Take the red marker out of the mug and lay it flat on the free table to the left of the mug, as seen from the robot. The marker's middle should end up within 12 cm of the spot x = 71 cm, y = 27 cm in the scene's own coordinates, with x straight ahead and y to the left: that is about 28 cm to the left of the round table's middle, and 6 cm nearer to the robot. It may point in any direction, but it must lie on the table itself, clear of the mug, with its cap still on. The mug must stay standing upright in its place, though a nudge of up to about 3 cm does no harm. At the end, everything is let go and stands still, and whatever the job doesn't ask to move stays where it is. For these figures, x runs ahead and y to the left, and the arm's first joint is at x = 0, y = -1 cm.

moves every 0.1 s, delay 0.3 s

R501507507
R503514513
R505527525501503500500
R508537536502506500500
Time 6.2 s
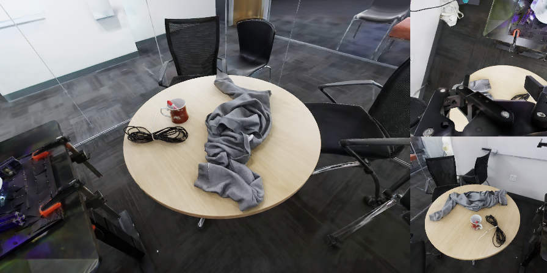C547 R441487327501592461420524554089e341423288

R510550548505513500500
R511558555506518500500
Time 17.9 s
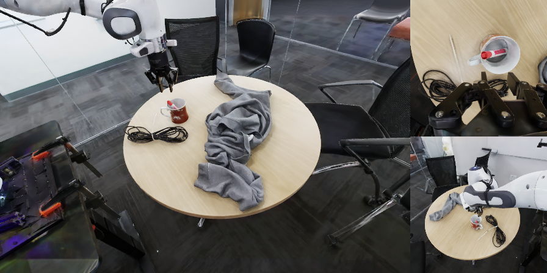C547 R446604428499600500600501502040e347494379

R509497505500454501500
R509496505500454502500
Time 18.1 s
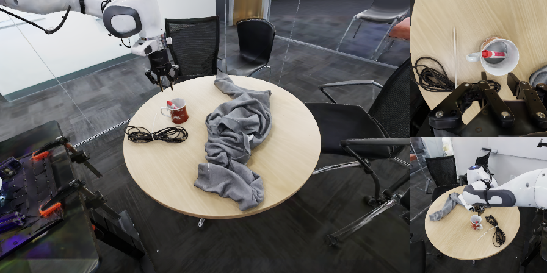C547 R447603428500600499597500526040e348493379

R511497504500454502500
R511498504500453502500
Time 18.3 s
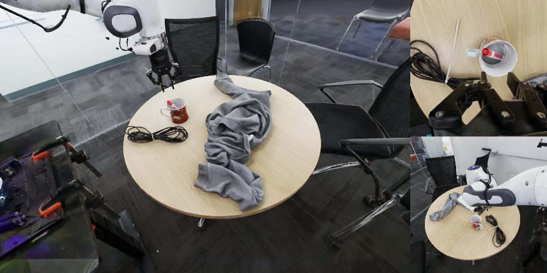C547 R448603428501600499588500548040e349491379

R511500503500454501500
R511501503499456501500
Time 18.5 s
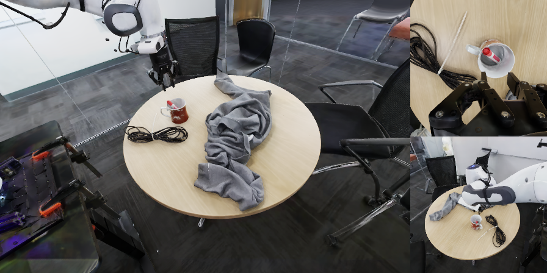C547 R449602429501600499575500567040e350490378

R511501502499461501500e520492498
R511502502499465501500e520493498
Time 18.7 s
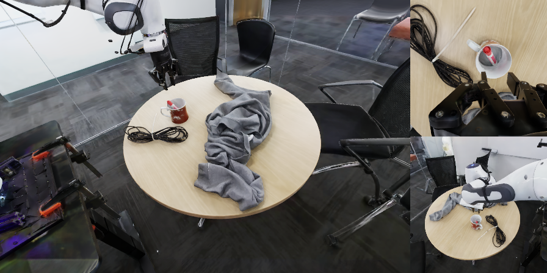C547 R450601430501600500557500582040e352489378

R512501502500474501500
R513500503500481502500
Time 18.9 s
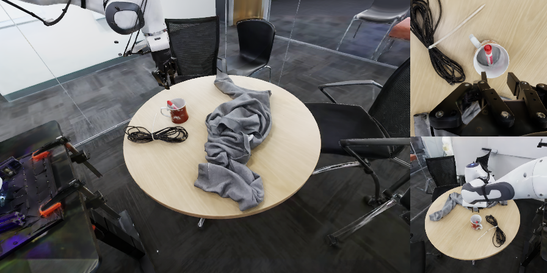C547 R451601430501600500539500592040e353488378

R511501501499488502500
R509504499499493501500
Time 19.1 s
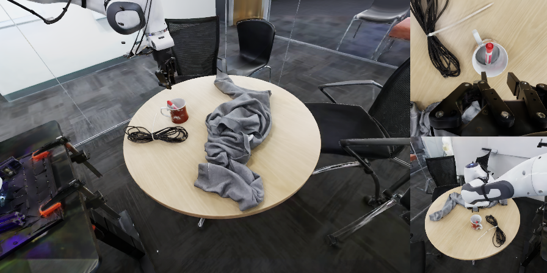C547 R452601431502600500524500597040e355487378

R506506497498496501500
R504506496498498501500
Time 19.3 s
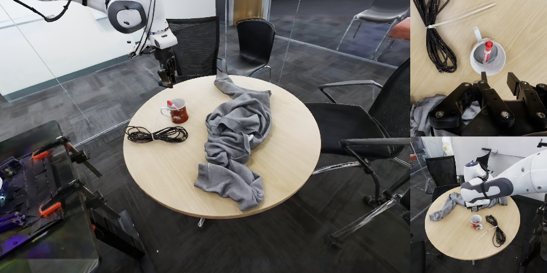C547 R453600432501600501517499599040e357486377

R504506496
R505506496
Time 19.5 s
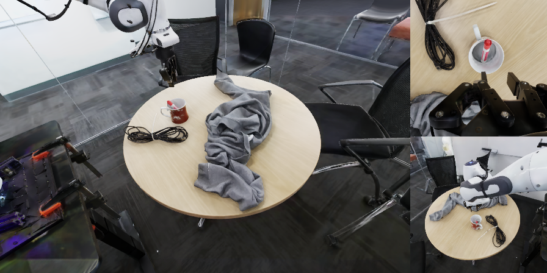C547 R454600432501600501515499599040e357486377

R505506496
R504505496
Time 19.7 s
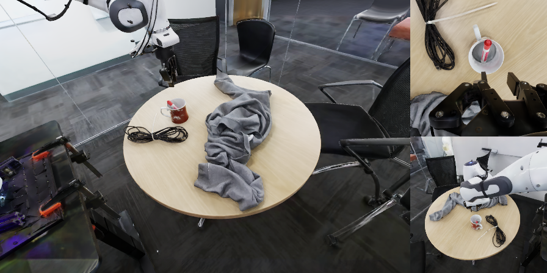C547 R454600433501600501515499599040e357486377

R503504497
R501503498
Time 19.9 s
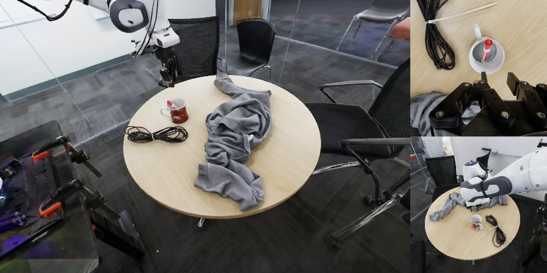C547 R454600432501600501514499599040e358486377

R499503499
R498502500
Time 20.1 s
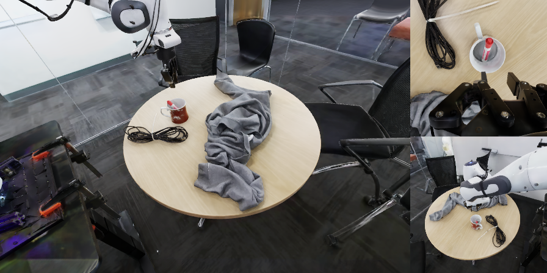C547 R455601432501600501514499599040e359486377

hold
hold
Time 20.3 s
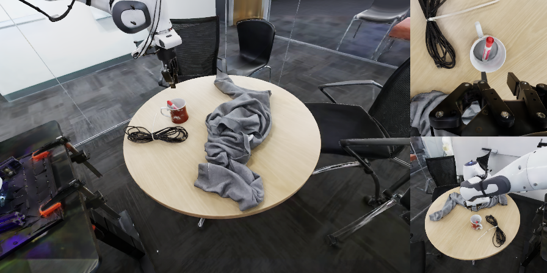C547 R455601432500600500514500599040e359487377

R501498499
R501498499
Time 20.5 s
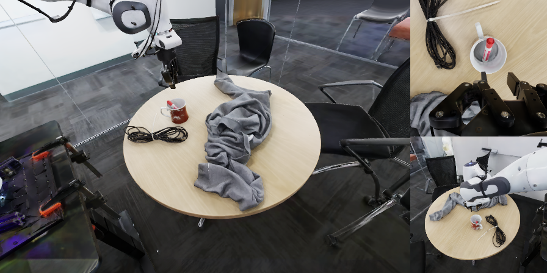C547 R455602432500600500514500599040e359487378

R501498499
hold
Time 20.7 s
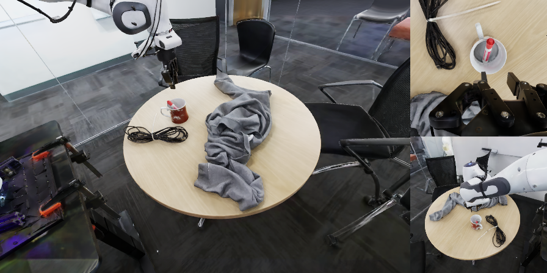C547 R455602432500600500513500599040e359487378

hold
hold
hold
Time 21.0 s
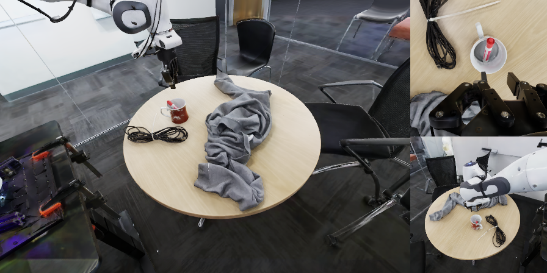C547 R455601431500600500514500599040e359487378

R491503500
R482507501
R475515501500502500500
R471522500
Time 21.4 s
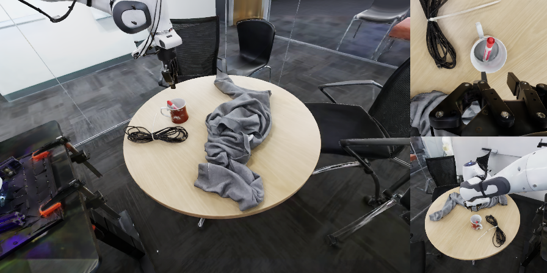C547 R455601432500600499514501599040e359487378

R473531500
R478535500502503499500
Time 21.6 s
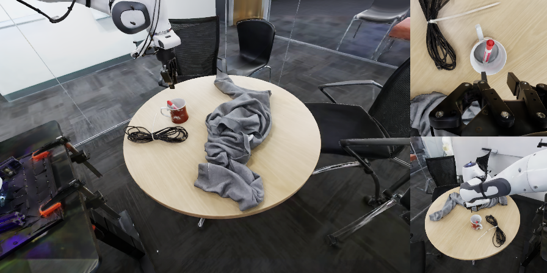C547 R452602432500600498514502599040e357488378

R488529500503503499500
R495527500503502498500
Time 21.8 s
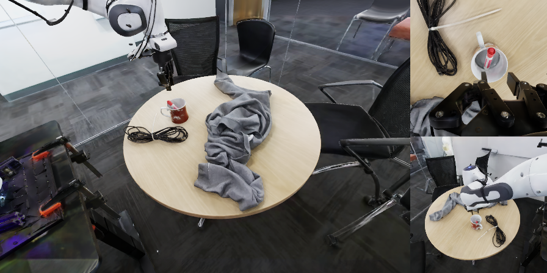C547 R447606432499600497514503599040e355489378

R499524501503502498500
R500522503504502499500
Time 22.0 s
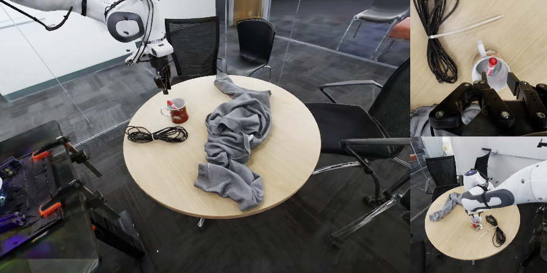C547 R444611432499600497515504599040e353491379

R500521504504502499500e508504500
R501516506504502499500
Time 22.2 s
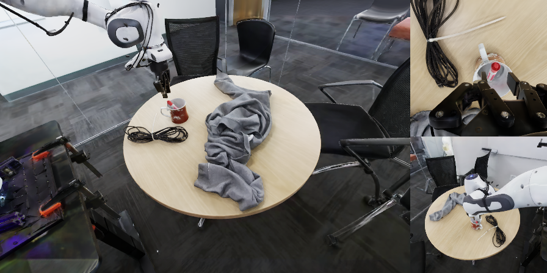C547 R443614431499600496516504599040e353493379

R502514507504501499500
R503511507504501499500
